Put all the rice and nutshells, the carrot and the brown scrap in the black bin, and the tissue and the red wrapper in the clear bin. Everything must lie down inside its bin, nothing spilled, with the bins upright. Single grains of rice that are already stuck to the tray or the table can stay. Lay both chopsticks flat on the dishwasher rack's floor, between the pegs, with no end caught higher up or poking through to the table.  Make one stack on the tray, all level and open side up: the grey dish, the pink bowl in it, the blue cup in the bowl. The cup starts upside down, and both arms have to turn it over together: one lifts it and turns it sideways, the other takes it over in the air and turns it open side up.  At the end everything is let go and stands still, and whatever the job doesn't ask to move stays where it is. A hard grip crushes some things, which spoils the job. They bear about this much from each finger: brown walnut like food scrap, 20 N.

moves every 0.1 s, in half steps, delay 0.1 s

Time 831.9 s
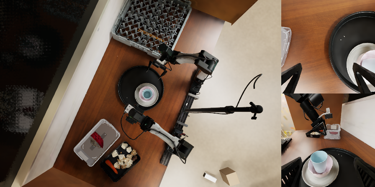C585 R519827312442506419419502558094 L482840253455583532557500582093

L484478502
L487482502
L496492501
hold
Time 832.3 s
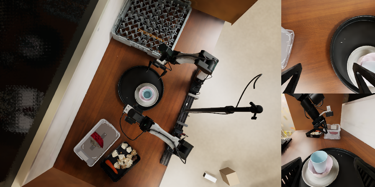C585 R519827312442506419419502558094 L480838253453582532556500583093

hold
hold
hold
hold
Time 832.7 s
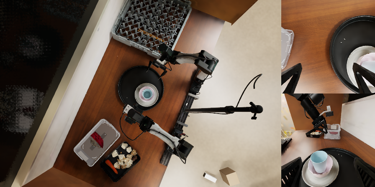C585 R519827312442506419419502558094 L480838253454582532557500582093

hold
hold
hold
hold
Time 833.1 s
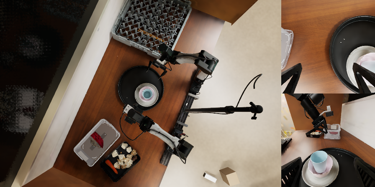C585 R519827312442506419419502558094 L480838253454582533557499582093

hold
hold
hold
hold
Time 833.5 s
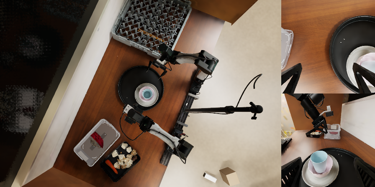C585 R519827312442506419419502558094 L480838253454582533557499582093

hold
hold
hold
hold
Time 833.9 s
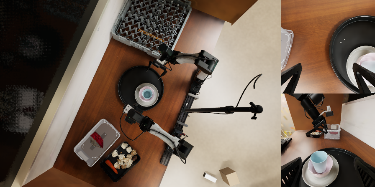C585 R519827312442506419419502558094 L480838253454582533557499582093

done
